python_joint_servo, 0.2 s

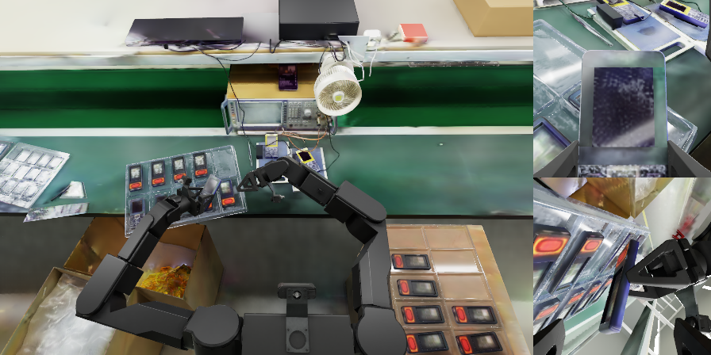R joints -84 6 73 -64 54 -2 -62, 492 169 897, -23 86 -47, -66 22 72, 70. L joints 62 -74 -58 100 95 -13 -33, 485 307 861, 67 -62 -41, -61 -77 18, 53. Camera -123 48 1860, 56 3 -83, 2 -100 -3
right.servo_j([-1.471, 0.101, 1.277, -1.117, 0.945, -0.026, -1.073])
right.gripper.move(0.070)
left.servo_j([1.077, -1.286, -1.017, 1.739, 1.663, -0.233, -0.578])
left.gripper.move(0.053)

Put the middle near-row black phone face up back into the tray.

right.servo_j([-1.500, 0.107, 1.256, -1.173, 0.727, 0.406, -1.029])
left.servo_j([1.099, -1.316, -1.021, 1.829, 1.677, -0.036, -0.651])
left.gripper.move(0.042)
